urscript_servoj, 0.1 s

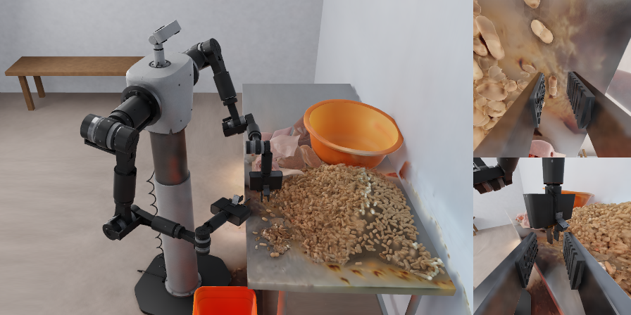R joints -100 86 101 -101 88 85 -87, 422 -145 136, 26 96 -13, 96 -27 -1, 28. L joints -120 -109 153 -71 -19 101 -1, 469 7 41, 0 0 -100, -92 -40 0, 24. Camera 865 -1475 1314, -28 78 -56, 94 34 0
servoj([-1.7431, 1.5021, 1.7542, -1.7631, 1.5321, 1.4753, -1.5155]) # right
rq_move(166) # right
servoj([-2.0912, -1.9107, 2.6718, -1.2342, -0.3284, 1.7547, -0.0111]) # left
rq_move(178) # left

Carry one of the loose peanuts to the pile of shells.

rq_move(170) # right
servoj([-2.0894, -1.9100, 2.6725, -1.2280, -0.3276, 1.7477, -0.0086]) # left
rq_move(179) # left
